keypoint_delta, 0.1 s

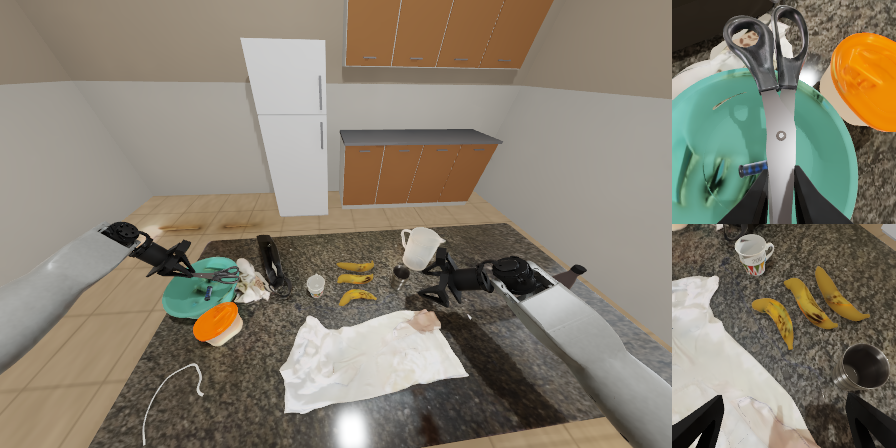R 279 505 329, -65 67 35, 48 1 88, 81. L -491 547 385, 50 87 3, 11 -2 -99, 17. Base. Camera 743, 1 64 77, 100 -1 0

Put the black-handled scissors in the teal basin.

R498500500497499497502499505 L479500508497502519501501486 B500500500
